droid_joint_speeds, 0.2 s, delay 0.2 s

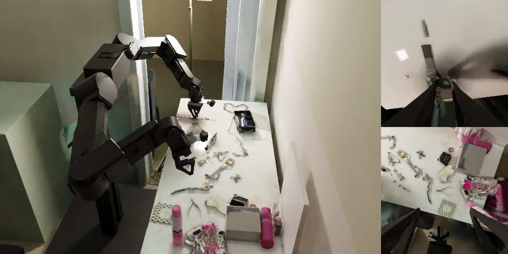R joints -32 69 29 -125 -70 -28 87, 358 -338 237, 32 9 -94, 25 -97 0, 99. L joints 55 -60 -89 111 81 41 -62, 335 300 40, 0 0 -100, -21 -98 0, 30. Camera 455 -1309 1062, -8 82 -56, 100 9 0

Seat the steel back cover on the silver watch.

[0.00, 0.00, 0.00, 0.00, 0.00, 0.00, 0.00, 0.01, -0.05, -0.08, 0.03, 0.04, 0.04, 0.06, 0.06, 0.73]
